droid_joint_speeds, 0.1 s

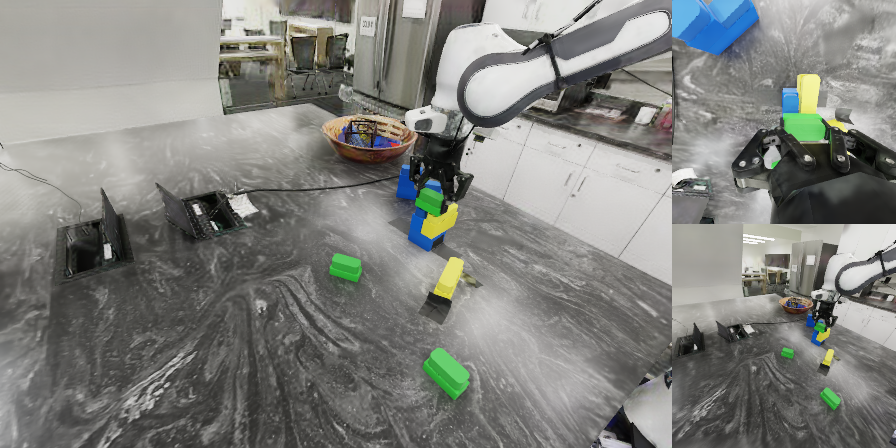R joints 3 0 -11 -123 1 123 -84, 531 -74 115, 0 0 -100, -96 28 0, 63. Camera 383 568 488, 43 -69 -58, -83 -55 4

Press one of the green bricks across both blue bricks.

[0.00, 0.00, 0.00, 0.00, 0.00, 0.00, 0.00, 0.74]
